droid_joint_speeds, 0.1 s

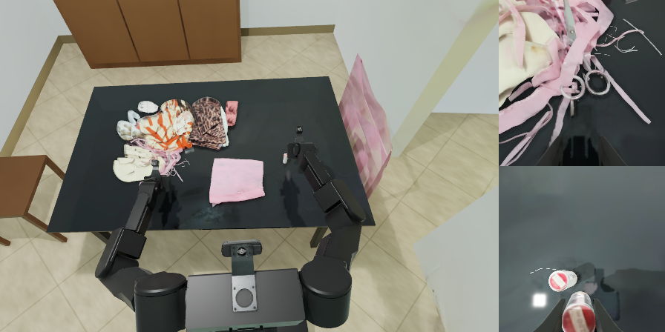R joints -54 27 48 -59 -57 -19 56, 660 -261 113, 55 9 -83, 1 -99 -11, 18. L joints 32 -37 -31 74 46 8 -45, 582 340 68, 70 -7 -71, -10 -100 1, 24. Camera -121 -8 1211, 55 -3 -84, -7 -100 0

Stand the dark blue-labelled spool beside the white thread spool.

[-0.03, -0.09, 0.17, 0.45, 0.24, 0.17, -0.36, 0.88, -0.03, 0.05, 0.14, 0.02, -0.08, -0.06, -0.06, 0.77]
